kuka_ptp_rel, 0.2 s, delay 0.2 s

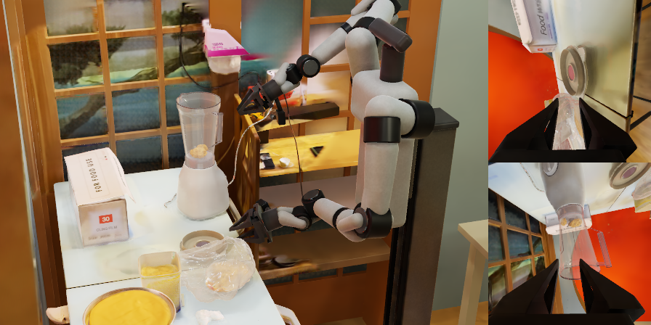R joints -78 125 -104 -134 -97 5 -3, 281 -378 323, 86 -6 -51, 16 98 14, 34. L joints -15 21 -83 -102 -56 65 2, 386 -78 76, 89 -24 -40, -38 12 -92, 35. Camera 890 1701 1203, -26 -86 -44, -96 28 0

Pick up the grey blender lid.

R: GRIP(35.5)
L: PTP_REL {A1 0.08, A2 -0.08, A3 -0.16, A4 0.05, A5 -0.15, A6 0.18, A7 0.06}
L: GRIP(35.6)
